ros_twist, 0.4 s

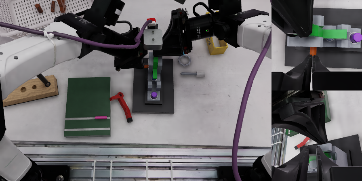R 322 -33 143, -10 97 -23, 83 -4 -55, 11. L 306 6 91, 0 -76 -64, -100 -1 2, 5. Camera -3 17 690, 36 1 -93, 1 -100 -1

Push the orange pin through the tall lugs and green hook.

right_twist: {linear: {x: -0.003, y: -0.001, z: -0.005}, angular: {x: -0.01, y: 0.06, z: 0.01}}
right_gripper: {position: 0.038}
left_twist: {linear: {x: 0.003, y: 0.005, z: 0.001}, angular: {x: 0.01, y: 0.02, z: 0.02}}
left_gripper: {position: 0.004}
